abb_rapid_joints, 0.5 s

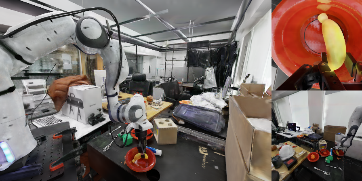R joints -5 57 -8 -111 -33 168 73, 537 -133 52, -3 -21 -98, 78 61 -16, 34. Camera 179 -564 558, 56 80 -20, 82 -57 0
MoveAbsJ [-5.0,56.5,-8.5,-111.1,-33.0,167.7,72.7], vmax, fine, tool0;
g_MoveTo 34.2;

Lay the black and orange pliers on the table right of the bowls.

MoveAbsJ [-4.8,56.2,-8.7,-111.6,-33.1,168.0,72.8], vmax, fine, tool0;
g_MoveTo 40.0;
